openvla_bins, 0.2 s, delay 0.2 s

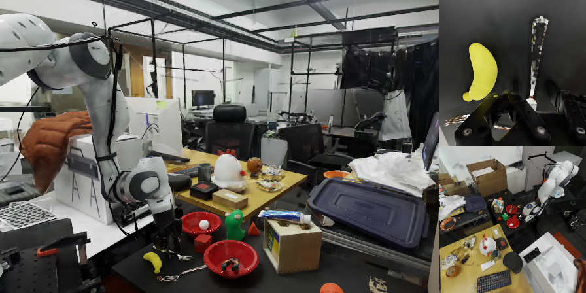R -169 373 907, 19 98 9, 52 -18 84, 47. Camera 573, 0 -98 -21

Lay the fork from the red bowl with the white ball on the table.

128 101 123 128 128 129 254
